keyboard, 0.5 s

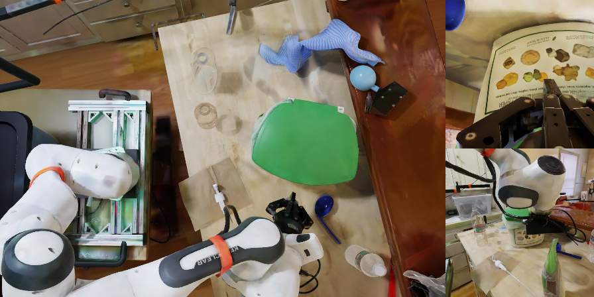R 194 981 -55, 27 73 63, -92 -1 40, 0. Camera 1139, 0 100 8, 100 0 0

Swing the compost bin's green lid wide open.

> f2 w10 i4 l2
